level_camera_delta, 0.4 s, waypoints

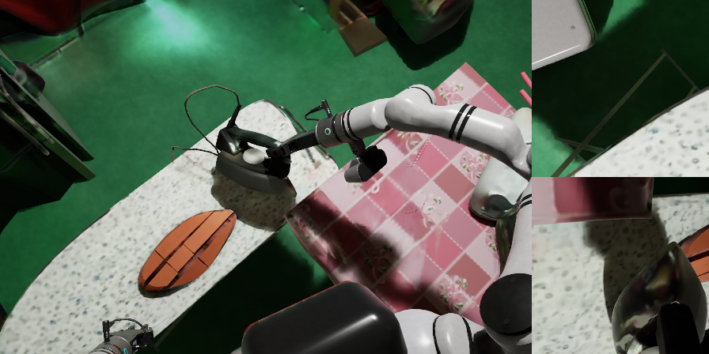R 23 857 353, -66 75 8, -62 -48 -62, 26. L -256 916 -15, -2 97 24, -100 0 -8, 21. Camera 1038, 0 95 32, 100 0 0

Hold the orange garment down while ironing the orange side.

R508498505495506500474 L500500500500500500501
